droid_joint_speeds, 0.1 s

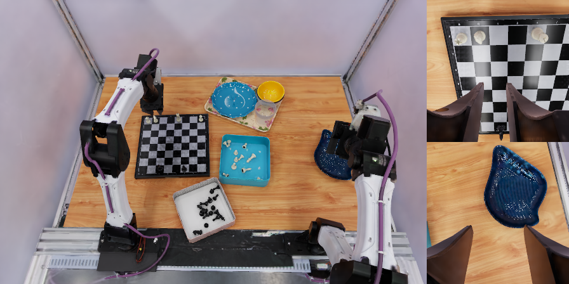R joints -15 52 56 -44 0 0, 254 -369 221, 73 -18 -65, -24 -97 0, 60. L joints -8 116 105 -55 -3 -8, 451 250 131, 39 0 -92, 2 -100 1, 26. Camera -169 11 958, 51 2 -86, 2 -100 -2

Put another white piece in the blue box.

[0.00, 0.00, 0.00, 0.00, 0.00, 0.00, 0.31, 0.08, 0.27, -0.06, 0.33, -0.01, 0.06, 0.70]
